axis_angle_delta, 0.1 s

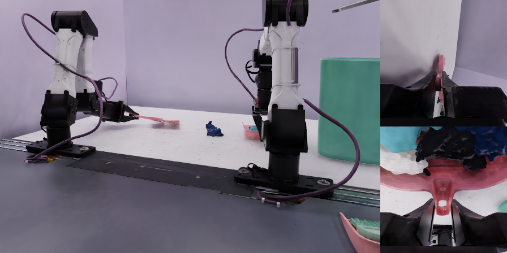R 283 -226 28, -8 -6 -100, 23 -97 4, 25. L 373 290 37, 92 -24 -31, 30 -6 95, 8. Camera -676 -364 280, 90 37 -23, 38 -93 0

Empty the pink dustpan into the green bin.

right position: 0.1 0.0 0.1; rotation: -0.68 -0.74 0.01 0.7; gripper: 4.0
left position: 0.0 0.0 0.0; rotation: -0.33 0.28 -0.90 0.1; gripper: 0.0
